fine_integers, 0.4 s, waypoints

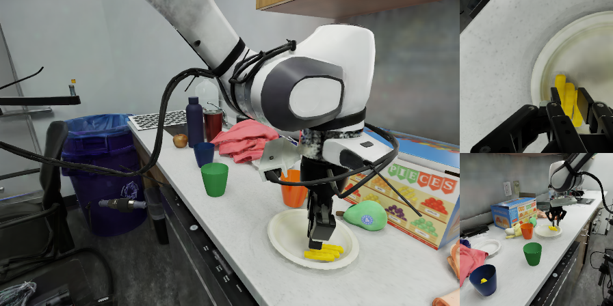R 524 -193 48, 0 0 -100, 82 57 0, 25. Camera 178 -342 357, 63 69 -37, 73 -68 -1
52442,-19290,4844,14584,27765,-13,2505

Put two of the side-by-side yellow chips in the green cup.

52799,-19263,4740,14510,27817,98,2489
